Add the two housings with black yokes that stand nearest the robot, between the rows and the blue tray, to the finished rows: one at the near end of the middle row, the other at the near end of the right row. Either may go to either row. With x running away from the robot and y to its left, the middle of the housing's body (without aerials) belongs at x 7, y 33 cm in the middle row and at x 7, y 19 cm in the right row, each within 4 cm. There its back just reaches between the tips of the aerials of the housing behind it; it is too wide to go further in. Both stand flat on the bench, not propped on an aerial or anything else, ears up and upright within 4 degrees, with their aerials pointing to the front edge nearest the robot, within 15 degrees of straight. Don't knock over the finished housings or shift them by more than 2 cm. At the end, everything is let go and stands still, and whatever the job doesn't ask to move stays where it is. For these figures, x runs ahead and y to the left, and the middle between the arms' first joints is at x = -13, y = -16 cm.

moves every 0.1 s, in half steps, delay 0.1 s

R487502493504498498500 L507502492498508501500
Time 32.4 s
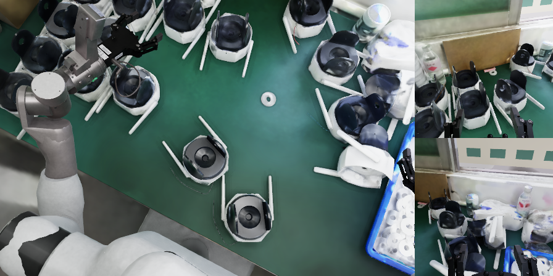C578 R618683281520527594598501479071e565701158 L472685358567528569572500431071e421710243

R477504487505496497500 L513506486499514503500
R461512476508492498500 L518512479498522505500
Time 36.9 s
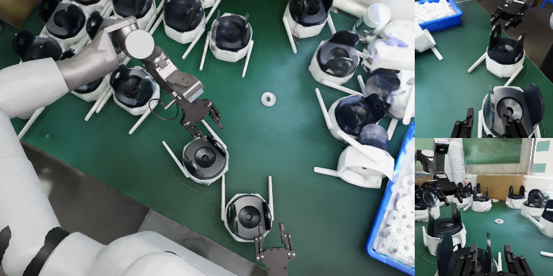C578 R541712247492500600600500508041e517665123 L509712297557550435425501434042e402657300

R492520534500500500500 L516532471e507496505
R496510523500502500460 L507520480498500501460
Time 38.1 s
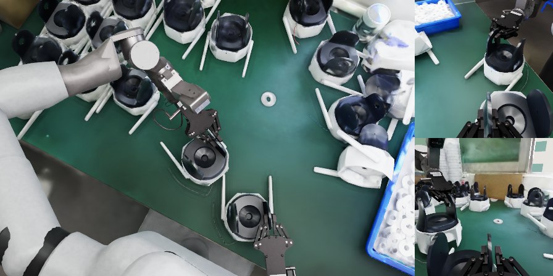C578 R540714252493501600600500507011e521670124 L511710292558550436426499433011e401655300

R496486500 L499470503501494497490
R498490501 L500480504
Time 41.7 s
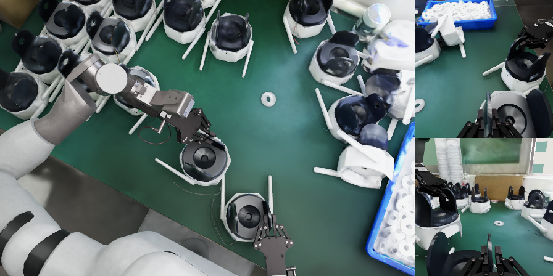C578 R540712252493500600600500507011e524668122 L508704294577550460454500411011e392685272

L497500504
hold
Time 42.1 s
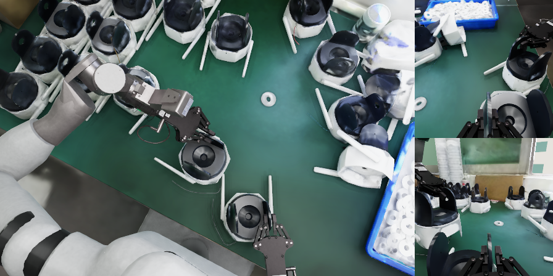C578 R540712252493500600600500507011e524668122 L508704294577550461455500411011e392686271

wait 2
R500490500 L480496504500492500490
R500482500 L459490509500486500490
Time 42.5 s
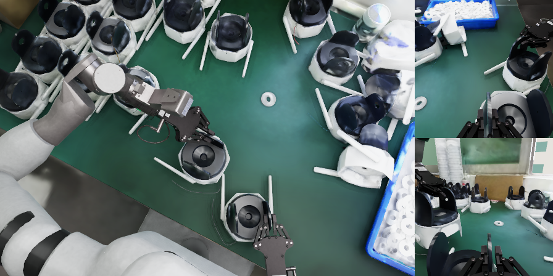C578 R540712252493500600600500507011e524668122 L507704295578550462456500410011e391685270

R501478502500496500490 L439490513501480502490e428436457
R499476503500494500490 L432490513501476502490e424426446
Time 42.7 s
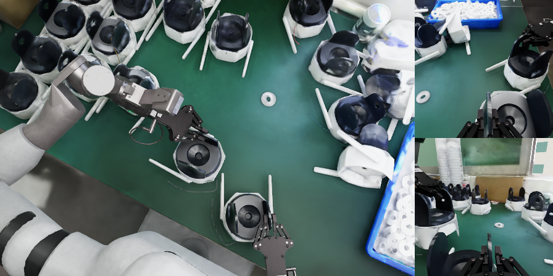C578 R540710252492500600600500508011e524667122 L503702296581549467462501408011e386682266

R497476504500494500490 L431498508500480504490
R495486507500490500490 L434496504499480503490
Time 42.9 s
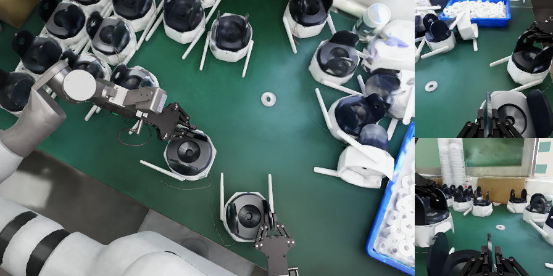C578 R539707252490500600600501510011e526667121 L496701297583549474470501405011e379676260

R492492511499486498490 L430492506498476501490
R493492513501484497490 L426492507498476501490e478484402
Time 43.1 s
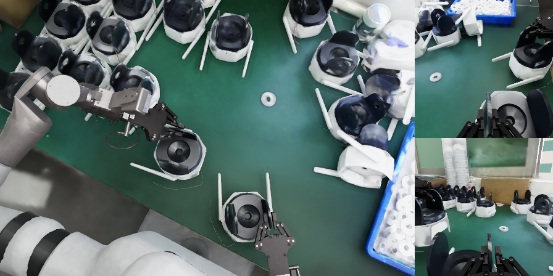C578 R539706253486501599599501514011e528667121 L489700298584550480477501403011e376675252

R496492509502490499490 L448494506500484500490e481474437
R497496511502488499490 L448498501501484502490
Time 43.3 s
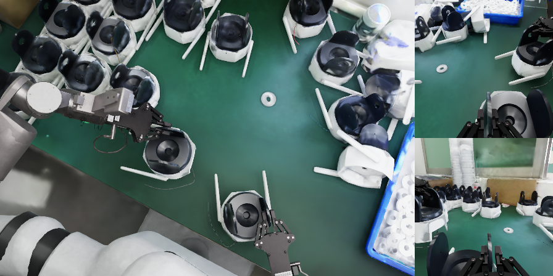C578 R538706254481500598598501519011e531668121 L482699299586550486484500401011e375674243

R492498514500484500490 L437496498500480500490
R493500516501482497490 L428494498499476498490e499476407
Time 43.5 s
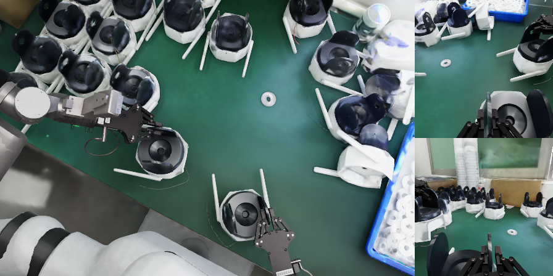C578 R537705255477500597597501523011e534670121 L477698299586550491490500401011e374672236

R496500509501488497490 L450496500500484500490e491462443
R497502511499488498490 L447504495499486503490
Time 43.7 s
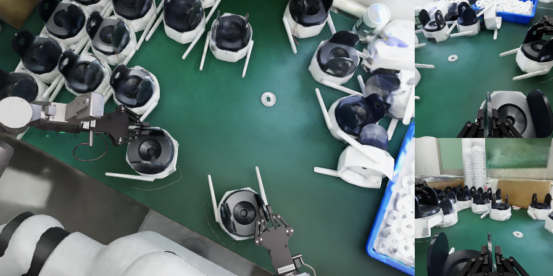C578 R536705256471500596596500529011e538672122 L471697299587549498497500400011e374670227

R492504511500484500490 L437500494498482501490
R492502514502484499490 L426500495498478501490e513460420
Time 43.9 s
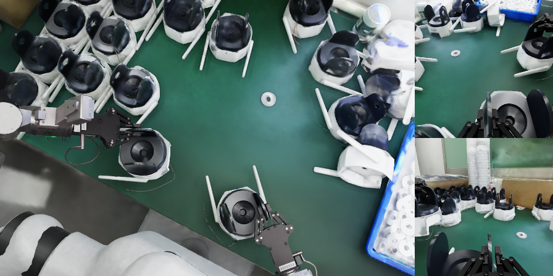C578 R535705257466500594594501534011e541674123 L465698298587550502502500400011e375668221

R497502511499490498490 L450500496500486500490e500450450
R493500513500486500490 L448506497499484503490
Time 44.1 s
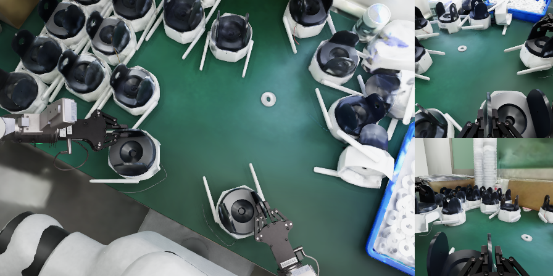C578 R534705258462500592592500538011e544676124 L459697298587549508509500400011e376665214

R489500513500482500490 L434506500501476502490
R490502515501482497490 L429504503500472500490
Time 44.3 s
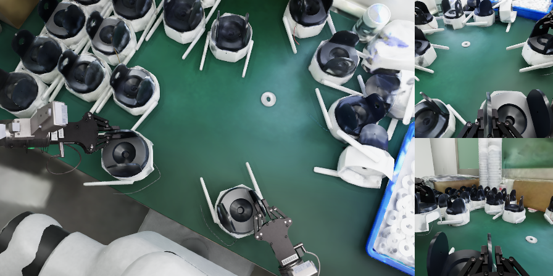C578 R533705260457500590590501543011e548678125 L453698297586550513515500401011e377661208

R486500517502480499490 L429504507498470501490e532478439
R486500519500476500490 L426504511500466500490e534480442
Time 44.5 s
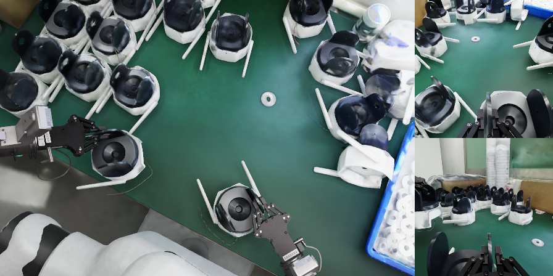C578 R531705261451500587587500549011e552680128 L446698298584550522525500403011e381660201

R491500516500482500490 L445506508500474500490
R491500516502482499490 L446506509500472500490
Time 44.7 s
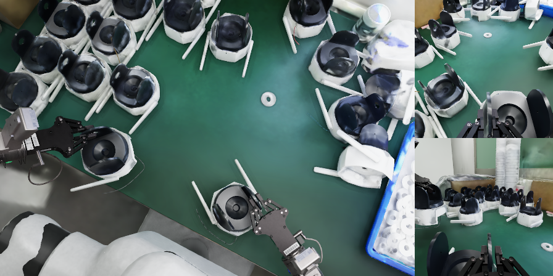C578 R530705262444500583583501556011e556683131 L439698299581550531536500407011e384658196

R483502519500476500490 L435506515500466500490
R493500516501484497490 L455504509500476500490
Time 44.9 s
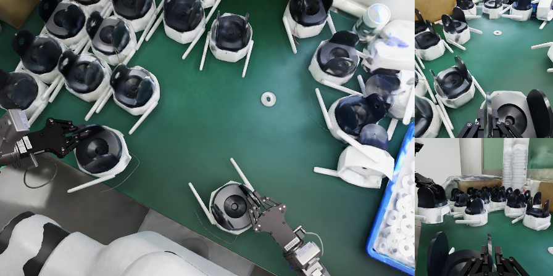C578 R528705264438500578578501562011e559686134 L434699300577550539545500411011e388658192

R493498516501484497490 L456504511500476500490
R482502517500476500490 L442506516500466500490e541518471
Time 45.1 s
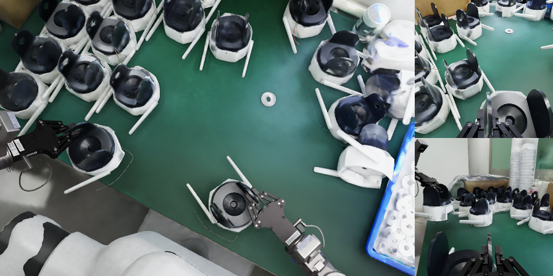C578 R527705265433500574574500567011e563688138 L429699301573550546553500415011e391658189

R483500523502472499490 L434508516499460498490e551524468
R483500523502472499490 L435504520502460499490
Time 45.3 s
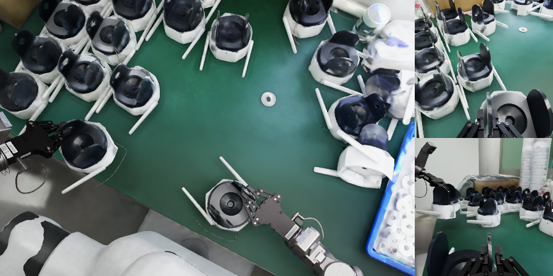C578 R524705266426500567567501574011e566691142 L422700303567551555564500423011e395659186

R483498523502472499490 L437504519502462499490
R481498524500472500490 L440504515502462499490
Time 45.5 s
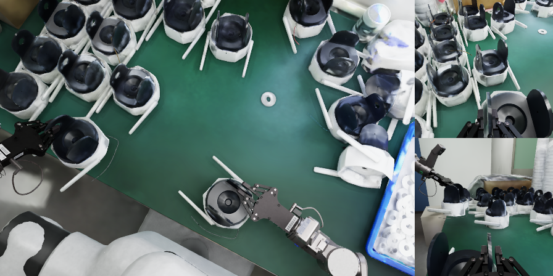C578 R522705268419500559559500581011e570694149 L415701305558550564574500433011e400661183

R481498524500474500490 L436506517502460499490
R481498524502474499490 L434508518500462500490
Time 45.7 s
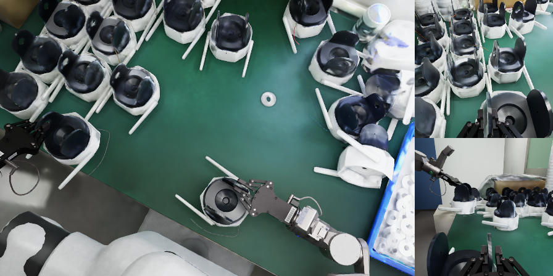C578 R519706270414500551551501586011e572697156 L409702306548550572583500444011e404662181

R482502521502474499490e539508575 L437514523500472500490
R482504521501476502490e541500571 L439518527502480499490
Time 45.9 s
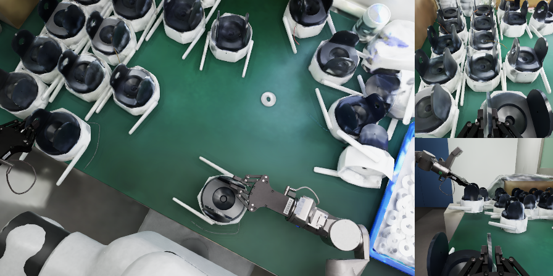C578 R517706271409500542542500591011e575699163 L402703308538551577590500456011e406664180

R490508515500482500490 L453516523502486499490
R492510514502486499490 L481528515
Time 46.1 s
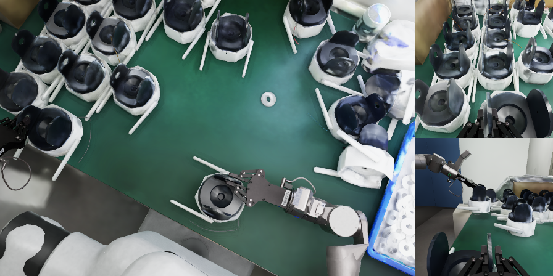C578 R515706273406500534534501594011e578699169 L395705310533550580592500462011e406666181

R491514512502488499490 L499538510
R491516512500488500490e528490542 L502538508
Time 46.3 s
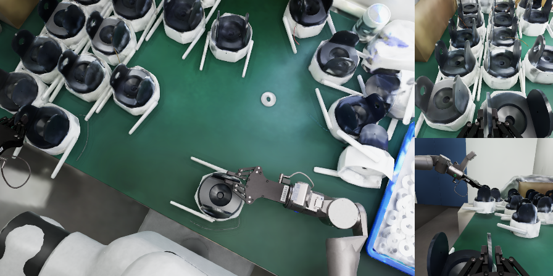C578 R514708273405500530530500595011e579699174 L394708311531550581593501463011e406668182

R493512508500490500490e536482537 L501530506e485494506
R501518506498494496490 L503522510e481490506
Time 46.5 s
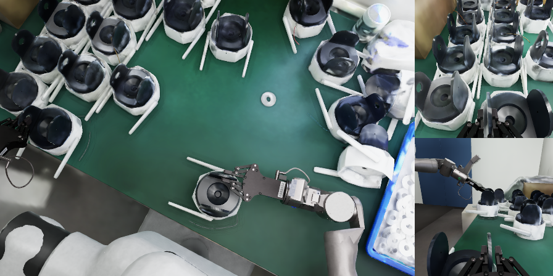C578 R512709274403499526526500597011e581699177 L394712312531550581593500463011e405668183

R503516505 L503518510
R502516504 L503512510
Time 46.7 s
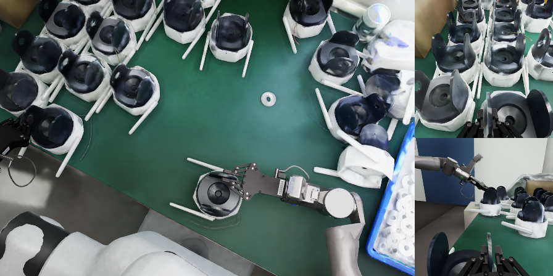C578 R512711275403500524524500597011e583698179 L394714313532550581593500463011e403668183

R501514502e520486512 L501508511
R501512502e526482513 L501508511
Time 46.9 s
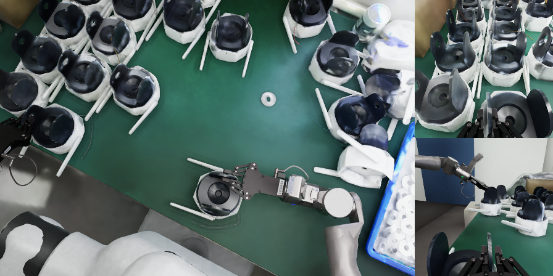C578 R512712275403500524524500597011e583697180 L394715313532550581593500463011e403668184

R504516503 L502510508e485492506
R502514504 L503512505e484488504
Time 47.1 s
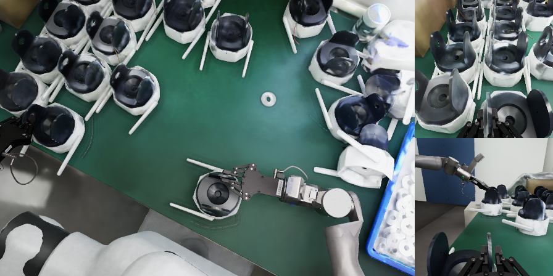C578 R512713274403500524524500597011e586696180 L394716314532550581593500463011e402668184

R502508504 L503510501
Re514488508 L502506499
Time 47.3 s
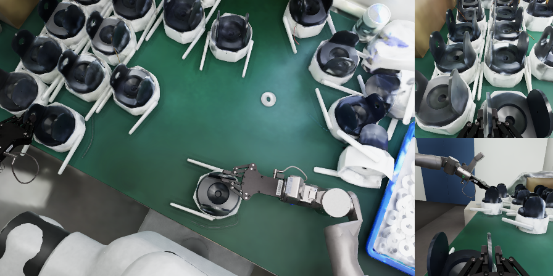C578 R512715275403500524524500597011e586696181 L394716315532549581593500463011e401667185

Re516488507 L502506499
R504502503 L502506499
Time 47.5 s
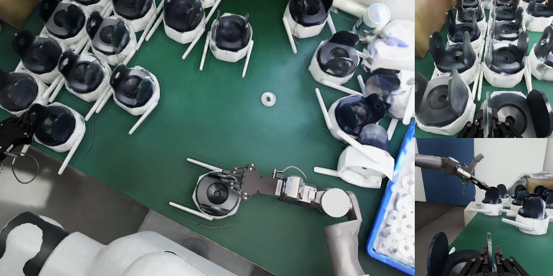C578 R512715275403500524524500597011e587695181 L394716315532549581593501463011e401667185

R504502503 L502506499
R504502503 L500506500
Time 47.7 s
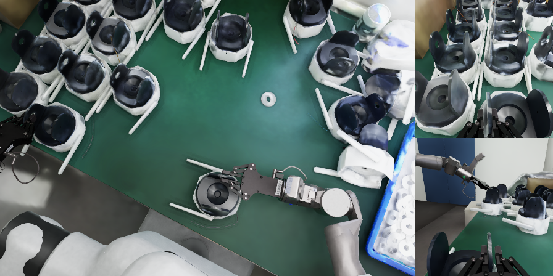C578 R512715275403500524524500597011e587695182 L394716315532549581593501463011e401667185

R504502503 L500504500
R504502503 L499504498
R504502503 L499504498
L501504497
L501504497
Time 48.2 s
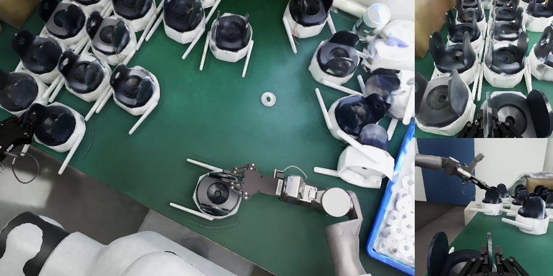C578 R512715275403500524524500597011e587695182 L394716315532549581593501463011e401667185

L499504498
L500504500
R500502500500500500528 L501504497497500499525
R500502500500500500528 L501504497497500499525
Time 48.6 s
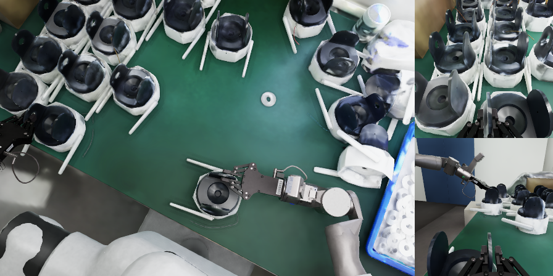C578 R512715275403500524524500597014e587695182 L394717315532550581593500463014e400667185

R499500498500500500522 L500502500500500500519
R497498499501500502505
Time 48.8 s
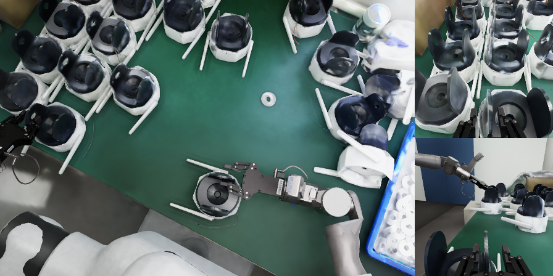C578 R513715275403500524524500597036e587694182 L394717314532550580593500463033e400667185

R497496499
R496498497
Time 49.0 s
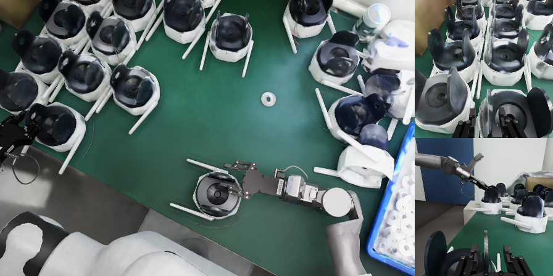C578 R513715275403500524524500597038e587694182 L394717314532550580593500463034e400667185

hold
R507488496 L500478500508500498500
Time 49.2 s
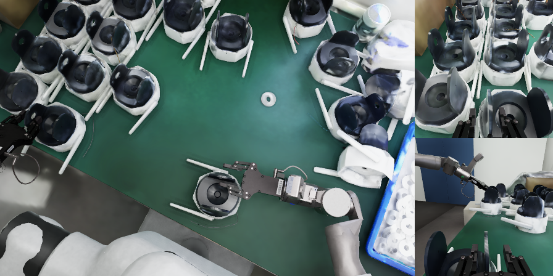C578 R513715275403500524524500597038e587694182 L394717314532550580593500463034e401667185

R514476497 L498460496513500495500
R527464494 L495440491520500491500
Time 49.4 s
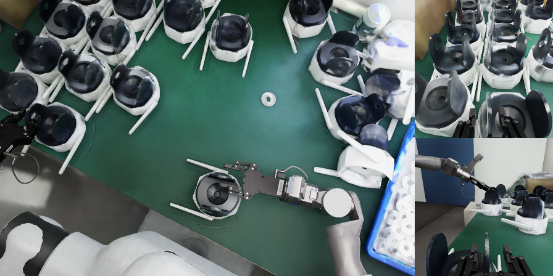C578 R513714275403499524524501597038e588694181 L395714314533547582593500463034e401667184

R535454492e536464491 L494426489528500489500
R537450493e542458493 L522446486525508491500
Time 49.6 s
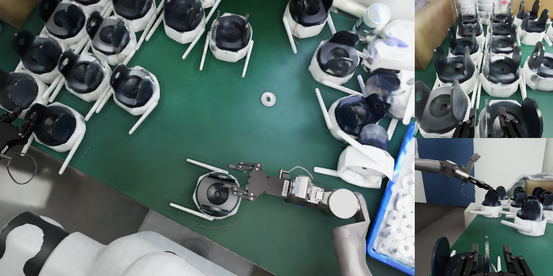C578 R516709274403499524524501597038e590692180 L395707314536538585592499462034e404667183

R534454491 L552474483517518493500e506486490
R526464493 L551488485511518494500e493480495
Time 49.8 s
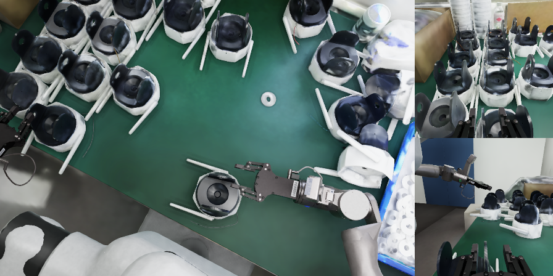C578 R520704273403499524524501597038e594688179 L398702312540529587591500458034e406667181

R523482492 L555498483506520494500
R525492491 L565500485506522494500
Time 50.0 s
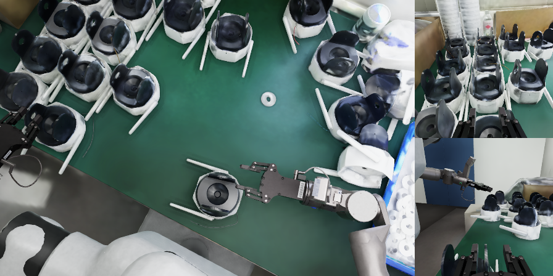C578 R522702272403499524524501597038e596686178 L404701311547525585587500451034e406666181

R525496491e519476497 L566500487507522496500
R525498491e521472497 L568498487507524496518
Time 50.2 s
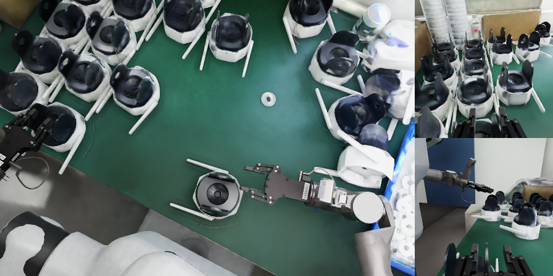C578 R524700271403499524524500597038e597684177 L410701309554523581583500445034e405666181

R526500493 L572498486508524493518e480492509
R525500491 L567498486508522493512e478490510
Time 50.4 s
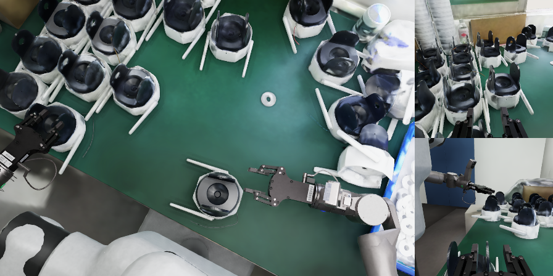C578 R527700270403499524524500597038e599681177 L417700308561519577578501438046e404666182

R525498491 L567502481503524494500
R527498492 L571502479503526494500
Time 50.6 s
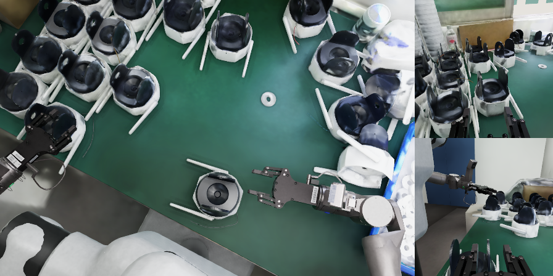C578 R529700269403499524524500597038e600680176 L424700306568516572573500432052e402666183

R526500493e514476497 L568500483504524495500
R526500493e515474499 L568500483503524496500
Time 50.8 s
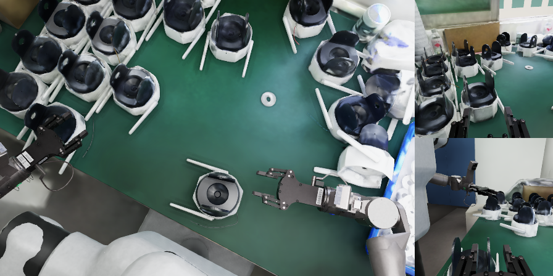C578 R531699268403499524524500597038e601679175 L431701304574514566566500425052e401666184

R526500493 L573500478503526496500e469496522
R523498492 L568500478504526495500e465494524
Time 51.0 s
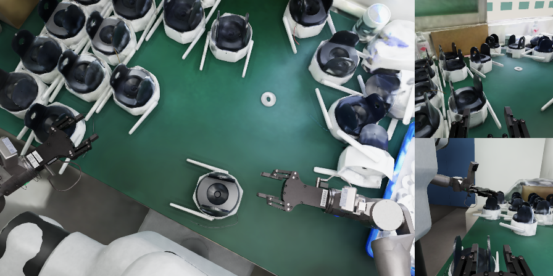C578 R534699268403499524524500597038e602676175 L438701302580512559560500420052e399667186

R521498493 L566504475501526497500
R521498493 L569504476501526497500
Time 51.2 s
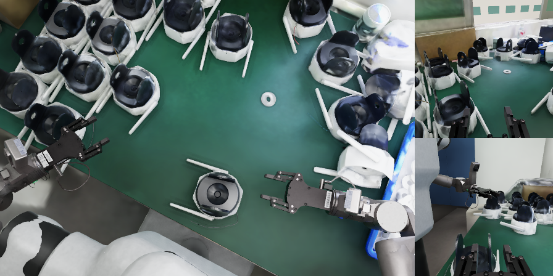C578 R536699267403499524524500597038e603675174 L445701300585511552552500415052e395667189

R521500493 L567500477501526497500
R521500493e512478500 L567502477501526497500
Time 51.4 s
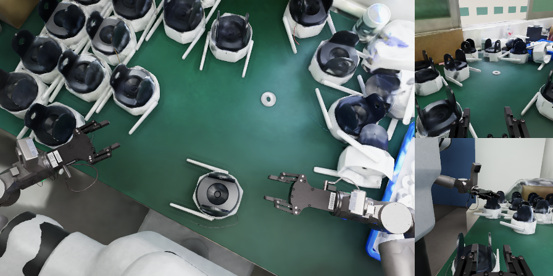C578 R538699266403499524524500597038e603674173 L452701298589510544544500410052e393668191

R519500494e513476502 L570502473501528497500
R520500496 L566502475501526497500e462502544
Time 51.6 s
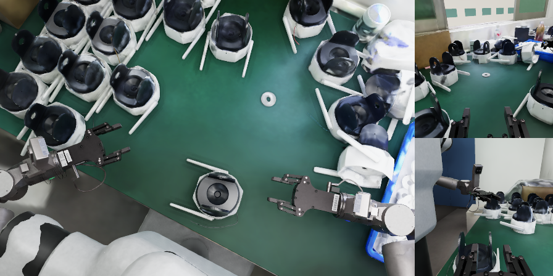C578 R539698265403499524524500597038e604672173 L458702295593509535535500406052e391669194

R518498495 L566502475502526499500e458498548
R518500495 L568504470500528500500
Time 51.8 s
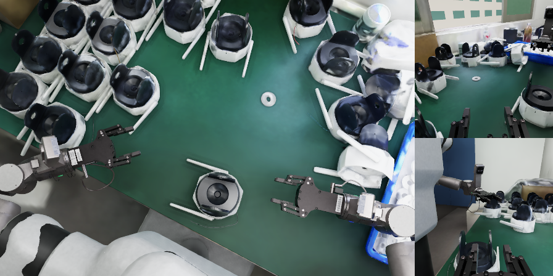C578 R541698264403499524524500597038e605671173 L465702293596509527527500404052e388670199

R516500496 L562502472499526498500
R516498496 L563502474499526498500
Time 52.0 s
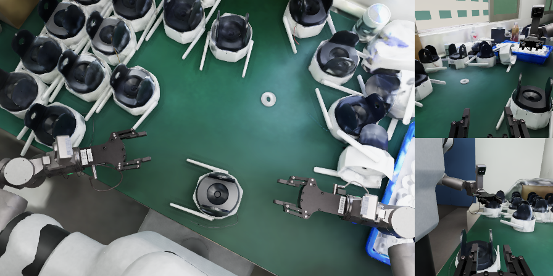C578 R542698264403499524524500597038e605670173 L472703290598509517517500401052e384671204

R516498496e508482502 L569504471500526500500
R514498497e509482504 L563502474500526500500e477516565
